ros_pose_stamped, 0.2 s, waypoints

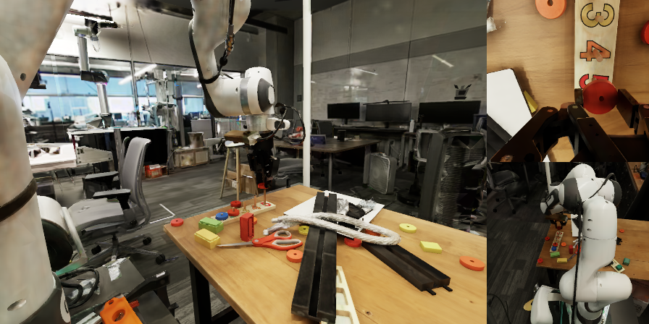R 586 243 91, 2 -1 -100, 8 100 -1, 36. Camera 76 -304 319, 60 77 -21, 78 -62 -3
pose: {position: {x: 0.5855, y: 0.2429, z: 0.0907}, orientation: {x: 0.042, y: 0.999, z: -0.006, w: 0.011}}
gripper: {position: 0.0358}

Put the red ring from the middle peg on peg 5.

pose: {position: {x: 0.5901, y: 0.2461, z: 0.0857}, orientation: {x: 0.033, y: 0.999, z: -0.002, w: -0.002}}
gripper: {position: 0.0000}
